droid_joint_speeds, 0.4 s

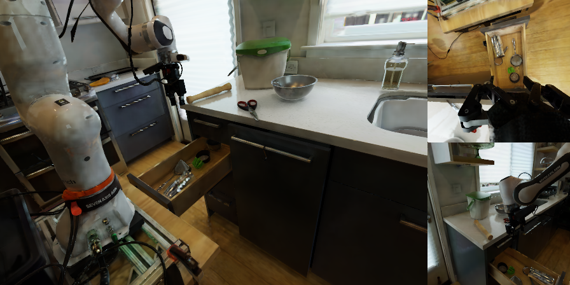R joints 3 5 21 -125 -9 116 37, 450 165 61, -17 -20 -96, 13 96 -23, 82. Camera -81 -571 368, 60 62 -50, 66 -74 -13

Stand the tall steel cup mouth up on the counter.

[0.01, 0.06, 0.02, -0.20, -0.12, 0.12, 0.06, 0.08]
